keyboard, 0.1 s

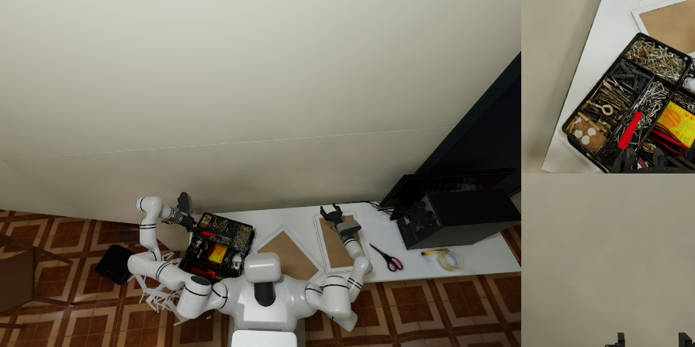R 306 1191 560, -27 26 93, 96 4 27, 62. L -351 1197 472, 30 95 11, 34 0 -94, 26. Camera 1490, -2 84 54, 100 3 0

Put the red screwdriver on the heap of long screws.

L> f3 e2 j1 x1
